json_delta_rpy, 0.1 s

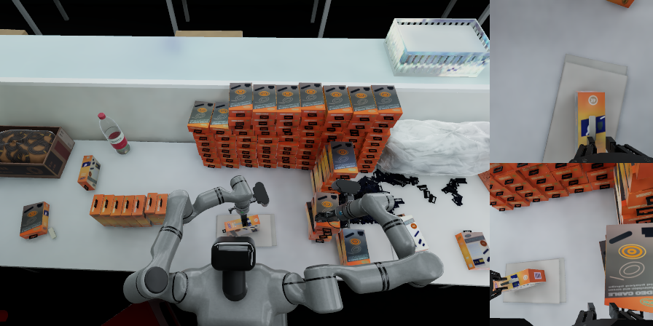R 292 -325 252, 18 33 -93, -2 -94 -34, 25. L 325 -12 140, 0 0 -100, -97 -23 0, 21. Camera -129 -41 1372, 52 2 -85, 1 -100 -2

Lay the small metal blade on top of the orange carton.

{"right": {"grip": 0.39}, "left": {"position": {"x": -3.4, "y": 19.4, "z": 10.5}, "rotation": {"roll": 0.1, "pitch": 0.1, "yaw": 0.0}, "grip": 0.33}}
